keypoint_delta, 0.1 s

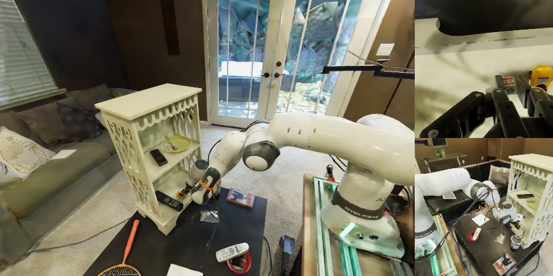R -167 860 753, -33 90 28, -66 0 -76, 17. Camera 967, -2 52 86, 100 4 0

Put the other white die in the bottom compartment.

R495503506510498513490498493
